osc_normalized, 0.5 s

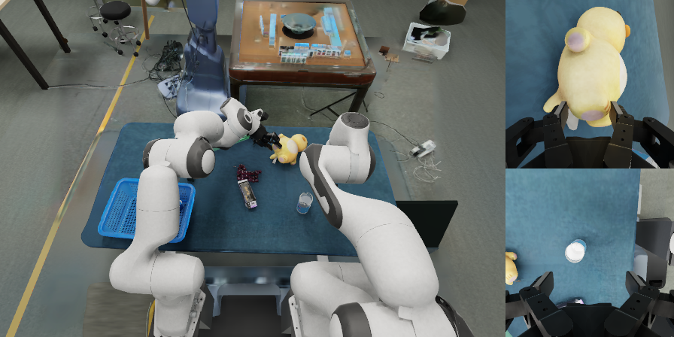R 337 -251 318, 4 0 -100, -100 -1 -4, 85. L 661 -92 103, -8 -69 -72, -30 -67 67, 50. Camera -186 -10 1157, 56 1 -83, 5 -100 2

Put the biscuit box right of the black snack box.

[0.000, 0.000, 0.000, 0.000, 0.000, 0.000, -1.00, 0.003, 0.002, -0.003, -0.003, 0.004, 0.006, -0.84]
